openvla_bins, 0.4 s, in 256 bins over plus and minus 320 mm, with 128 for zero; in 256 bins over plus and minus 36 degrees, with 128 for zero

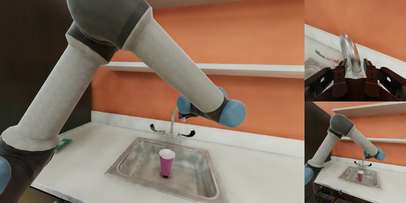R 197 95 710, -24 42 88, 97 1 26, 36. Camera 508, 6 -98 -16

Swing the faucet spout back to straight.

119 128 124 128 128 128 109
